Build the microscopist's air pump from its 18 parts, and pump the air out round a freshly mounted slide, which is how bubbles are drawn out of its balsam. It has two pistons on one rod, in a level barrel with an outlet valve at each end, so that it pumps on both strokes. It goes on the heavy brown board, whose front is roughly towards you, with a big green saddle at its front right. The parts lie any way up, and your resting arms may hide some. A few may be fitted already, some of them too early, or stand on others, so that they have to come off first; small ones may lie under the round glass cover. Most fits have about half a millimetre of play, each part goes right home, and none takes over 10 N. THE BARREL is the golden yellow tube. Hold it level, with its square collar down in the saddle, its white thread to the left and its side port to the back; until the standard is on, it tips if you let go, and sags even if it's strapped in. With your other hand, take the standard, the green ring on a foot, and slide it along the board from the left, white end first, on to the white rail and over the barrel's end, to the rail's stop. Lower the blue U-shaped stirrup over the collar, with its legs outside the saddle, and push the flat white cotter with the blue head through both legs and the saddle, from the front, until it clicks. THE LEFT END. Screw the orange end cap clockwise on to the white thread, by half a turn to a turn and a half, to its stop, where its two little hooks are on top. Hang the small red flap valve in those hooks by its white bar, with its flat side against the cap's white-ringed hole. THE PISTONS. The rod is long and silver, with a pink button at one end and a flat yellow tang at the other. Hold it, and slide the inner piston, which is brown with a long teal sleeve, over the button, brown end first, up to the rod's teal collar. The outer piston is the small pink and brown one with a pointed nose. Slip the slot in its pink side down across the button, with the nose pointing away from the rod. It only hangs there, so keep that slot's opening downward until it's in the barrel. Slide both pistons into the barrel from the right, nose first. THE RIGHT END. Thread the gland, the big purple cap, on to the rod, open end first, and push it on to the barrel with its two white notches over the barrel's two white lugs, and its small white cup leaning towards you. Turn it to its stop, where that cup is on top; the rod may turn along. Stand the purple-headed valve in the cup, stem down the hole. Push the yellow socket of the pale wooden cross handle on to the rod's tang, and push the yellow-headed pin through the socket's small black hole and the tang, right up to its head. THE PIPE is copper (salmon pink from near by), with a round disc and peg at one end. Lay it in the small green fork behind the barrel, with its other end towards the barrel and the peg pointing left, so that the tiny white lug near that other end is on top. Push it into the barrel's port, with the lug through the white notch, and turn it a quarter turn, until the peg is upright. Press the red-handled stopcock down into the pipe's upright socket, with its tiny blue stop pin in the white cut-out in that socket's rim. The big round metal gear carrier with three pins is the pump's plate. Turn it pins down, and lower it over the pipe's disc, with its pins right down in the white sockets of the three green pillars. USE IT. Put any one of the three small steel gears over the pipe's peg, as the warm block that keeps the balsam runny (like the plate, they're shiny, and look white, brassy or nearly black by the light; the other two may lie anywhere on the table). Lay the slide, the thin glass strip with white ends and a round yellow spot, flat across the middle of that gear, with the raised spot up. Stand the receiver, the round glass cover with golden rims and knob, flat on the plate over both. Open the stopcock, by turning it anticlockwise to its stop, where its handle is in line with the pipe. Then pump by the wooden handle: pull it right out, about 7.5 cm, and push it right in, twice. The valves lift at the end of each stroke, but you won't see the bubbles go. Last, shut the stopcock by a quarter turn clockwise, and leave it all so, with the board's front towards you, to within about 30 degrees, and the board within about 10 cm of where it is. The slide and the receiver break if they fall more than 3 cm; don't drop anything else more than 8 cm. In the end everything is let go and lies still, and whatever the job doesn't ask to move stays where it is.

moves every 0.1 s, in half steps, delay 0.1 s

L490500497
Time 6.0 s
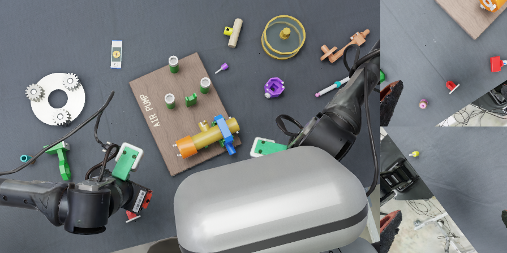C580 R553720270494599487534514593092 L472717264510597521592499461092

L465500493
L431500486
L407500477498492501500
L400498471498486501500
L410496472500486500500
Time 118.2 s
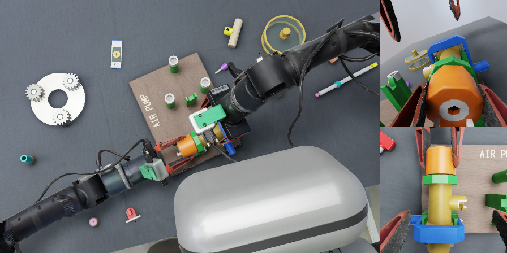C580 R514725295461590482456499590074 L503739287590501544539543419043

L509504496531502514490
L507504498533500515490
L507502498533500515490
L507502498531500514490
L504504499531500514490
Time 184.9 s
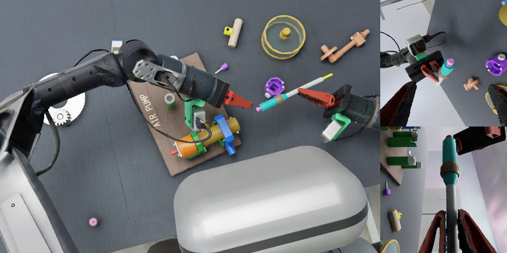C580 R561720315404499529501400500009 L523716306582554484453582533067

L290580440422446523500
L308568429429450518500
L345550430440458515500
L400532449462472511500
L452516477486488505500
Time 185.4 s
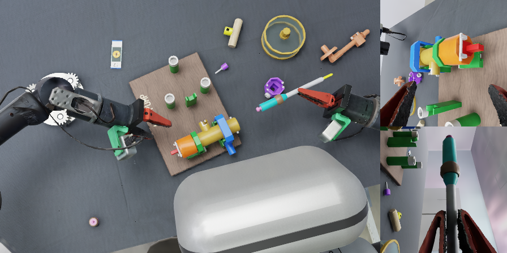C580 R561720315404499529501400500009 L484730292580557482440573467067

L486506492
L499502498
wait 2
L470524480485490502500
L395574427447466511500
L308620348406442521500
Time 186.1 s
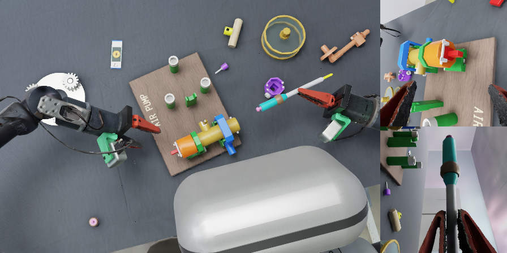C580 R561720315404499529501400500009 L477734286580556480442565451067

L348592379432456515500
L340580340427452518500
L340560307410446520500
L352548316425454519500
L423520401464476511500
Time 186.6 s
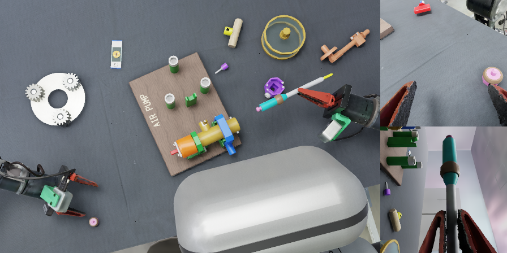C580 R561720315404499529501400500009 L438754246581552474468504405067

L477506471491492504500
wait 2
L497500503
L497500503
hold
R514498471
R539490421501502498492
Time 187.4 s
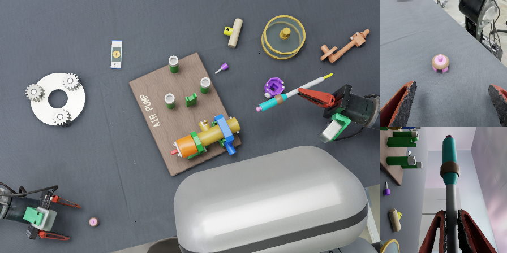C580 R562719314404498530502400500009 L436754242581552474470499404067

R547488407
R531496446
R511502482
R499498496
R497498497
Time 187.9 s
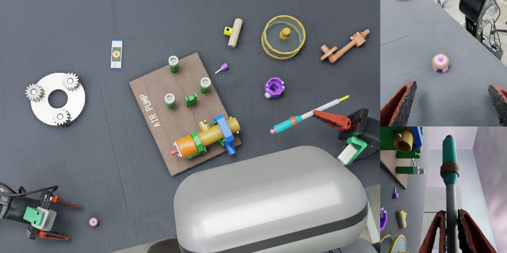C580 R568718302405500531500400500009 L436754242581552474470499404067

R497498497
R497498497
R497498497
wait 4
L503500505501498498500
L512498516507496498500
L523496531516494496500
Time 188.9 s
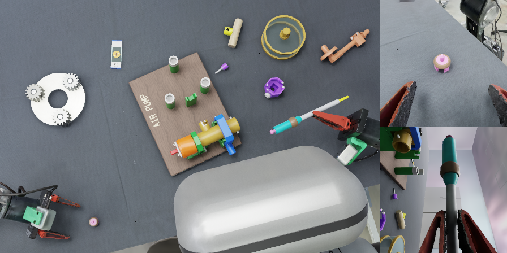C580 R568718302405500531500400500009 L436754244582552477473501404067

L536488545523492492500
L543482557528488489500
L548476569530484489500
L550472577534480490500
L550466586537478491500
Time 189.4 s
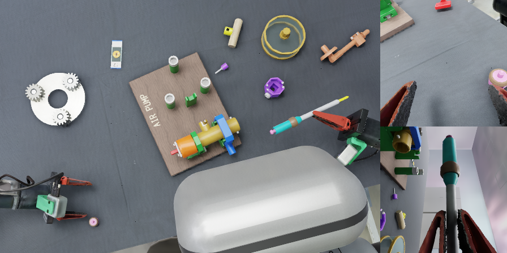C580 R568718302405500531500400500009 L447750260588548502487528405067

L545460588537474493500
L539456589536472495500
L531456587534470497500
L524458581529468501500
L517462575524468504500
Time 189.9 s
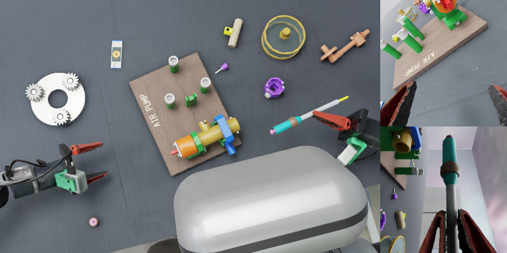C580 R568718302405500531500400500009 L455741284582540541512557419067

L509464567521470508500
L502472554516470510500
L499480543511472513500
L496488530504474516500
L495494519500478516500
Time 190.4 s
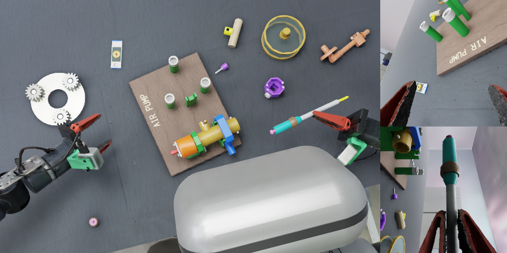C580 R568718302405500531500400500009 L454737298562542566525569432067

L495498511498482516500
L495502503493486517500
L497504495492488514500
L498504491493492513500
L501504490493494511500
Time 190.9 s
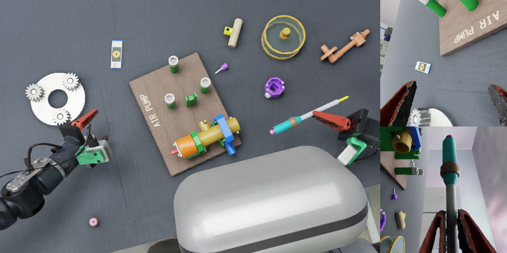C580 R568718302405500531500400500009 L451739299546555570523569431067

L500502492496496507500
L502498494499500504500
L503496497
L502496499
L504496499
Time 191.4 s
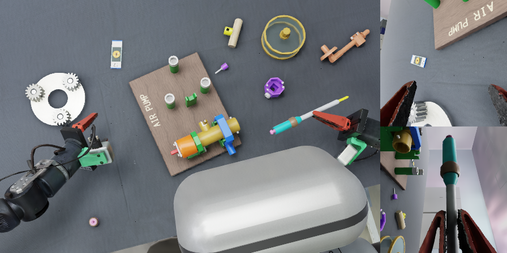C580 R568718302405500531500400500009 L451740298542558570522568430067

L502496499
L502496499
L502496499
L502496501
hold
L500500500499498502500
L499504496497498505500
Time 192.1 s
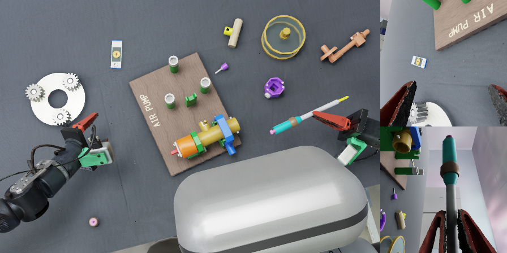C580 R568718302405500531500400500009 L451739297542558570521568430067

L499510487491498510500
L497516479488496515500
L500518469483498518500
L501522457478500521500
L500522446475504524500
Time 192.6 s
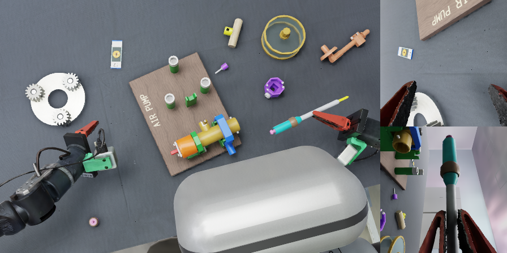C580 R568718302405500531500400500009 L450744291531572562513561422067

L503522433472508526500
L503522418468512527500
L502518407466518528500
L499512401463522530500
L498504396462524527500
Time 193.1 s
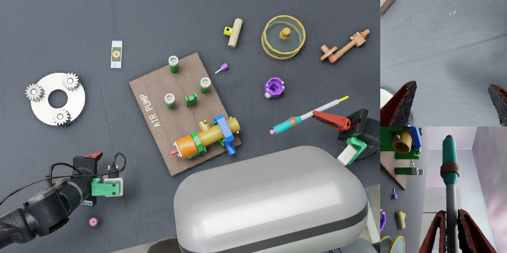C580 R568718302405500531500400500009 L449750269515593534488536407067

L497496400465528524500
L495490408468528520500
L491488417470526519500
L491486431476524514500
L494488451483520510500
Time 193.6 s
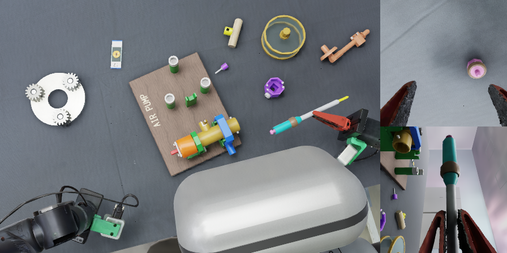C580 R568718302405500531500400500009 L447748246501600505462505408067

L496492470490512508500
L497496487495504503500
L501498496
hold
hold
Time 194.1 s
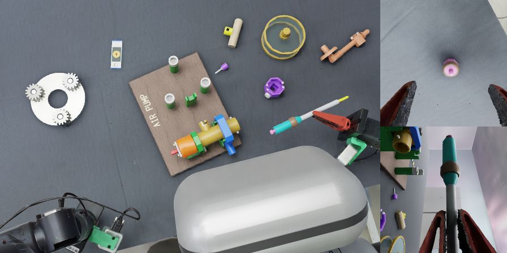C580 R568718302405500531500400500009 L446747242498600500458500409067

hold
L502526501
L504574501499502498500
L503592495495502495500
L507558483493500496500
L506522485
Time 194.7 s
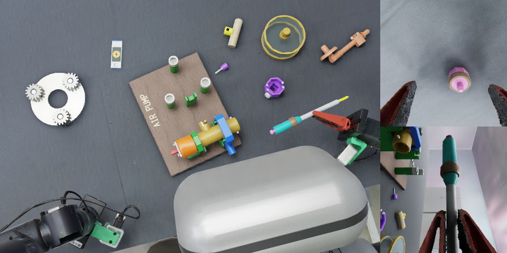C580 R568718302405500531500400500009 L446758243500600500457500410067

L504508493
L503504497
L502504499
L502504499
hold
hold
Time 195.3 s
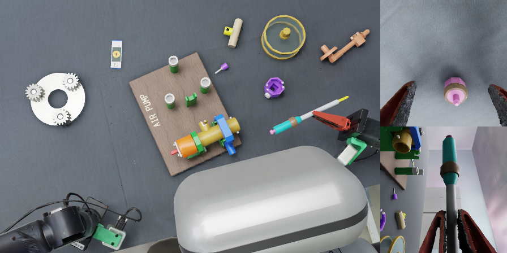C580 R568718302405500531500400500009 L446758243500600500456500410067

hold
L498500499500500500460
L498500499500500500460
L498500499500500500460
L500500500500500500467
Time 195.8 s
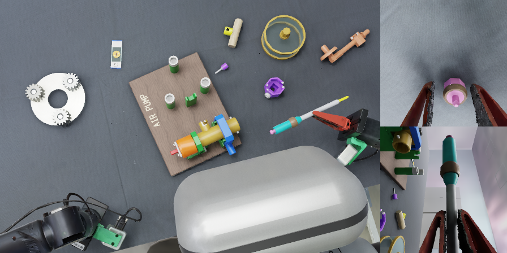C580 R568718302405500531500400500009 L446758243500600500457500410021

L500500500500500500480
L500500500500500500480
L498500499500500500480
L498460499
L498420501
L496398509
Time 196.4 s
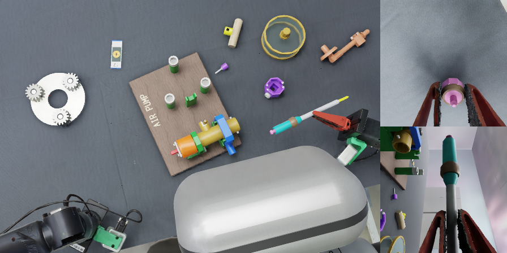C580 R568718302405500531500400500009 L448753241502600497456498410021

L492398514505500503490
L492398514505500503490
L494398515508500502490
L493398517508500502490
L492398514508500502490
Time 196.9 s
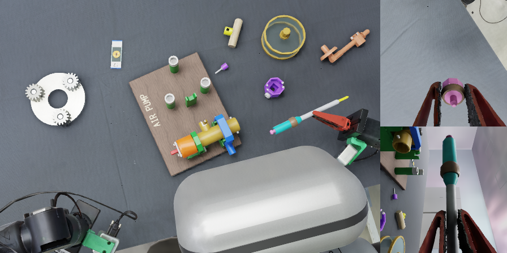C580 R568718302405500531500400500009 L447730240502600496457497410021

L493398517510500503490
L493396517509500504490
L493434519509500504490
L493470519510500503490
L497492505
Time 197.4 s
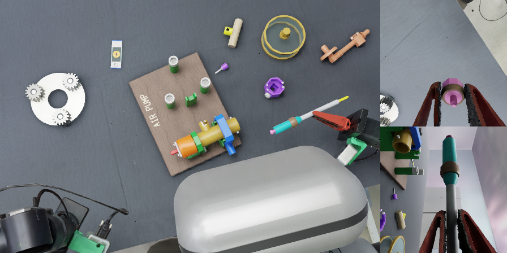C580 R568718302405500531500400500009 L446713242500600499457499410021

L498496501
hold
hold
hold
hold
